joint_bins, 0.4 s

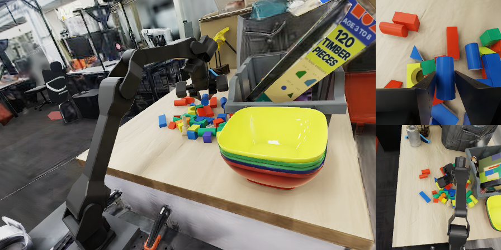R joints -12 131 124 -56 -19 -30, 547 -63 68, 49 22 -84, 38 -92 -2, 25. Camera -112 -412 353, 73 51 -46, 46 -86 -21

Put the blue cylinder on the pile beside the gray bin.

127 128 125 131 128 129 53
